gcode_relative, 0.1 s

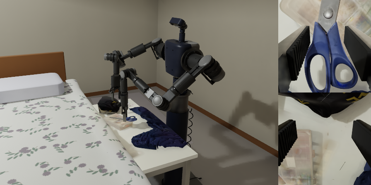R 467 -167 132, 4 3 -100, -92 -39 -5, 61. L 469 78 72, -2 -1 -100, -45 -89 2, 39. Camera 948 1676 879, -32 -88 -34, -94 34 0

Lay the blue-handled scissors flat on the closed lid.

T1 G91 G1 X0.0 Y0.0 Z0.0 A0.0 B0.0 C0.0 S60.6
T2 G91 G1 X7.0 Y-16.7 Z2.6 A-0.2 B-0.2 C-2.9 S26.6
